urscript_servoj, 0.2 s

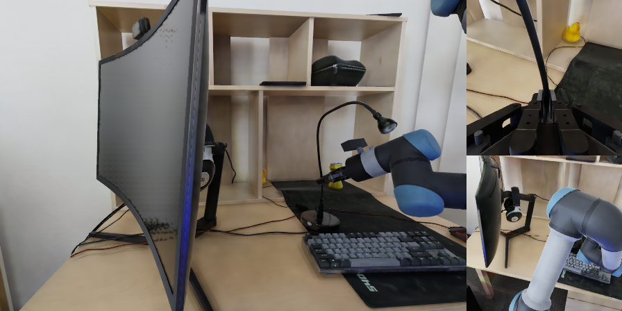R joints -208 -58 120 -196 -45 -36, 676 -10 159, 77 39 -51, 45 -89 -1, 7. Camera 22 393 375, 97 -16 -18, -16 -99 -1
servoj([-3.6295, -1.0178, 2.0943, -3.4154, -0.7868, -0.6249])
rq_move(233)

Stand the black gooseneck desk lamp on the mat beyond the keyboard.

servoj([-3.6798, -0.9886, 2.0458, -3.4031, -0.7786, -0.6293])
rq_move(255)
